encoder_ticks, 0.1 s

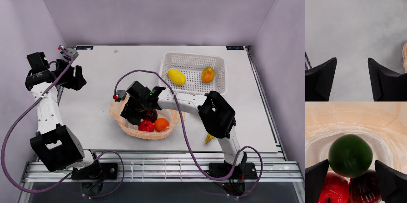R joints 58 119 92 -29 -9 -12, 252 132 67, 16 54 -82, 96 -29 0, 82. L joints 26 77 74 -45 38 35, 340 369 240, 74 -34 -59, -41 -91 0, 59. Camera -204 30 933, 52 2 -85, 0 -100 -2
2706,3407,3097,1721,1947,1910,82,2341,2927,2892,1533,2486,2441,59

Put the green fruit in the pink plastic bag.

2705,3411,3105,1717,1944,1910,84,2341,2927,2892,1533,2486,2441,59
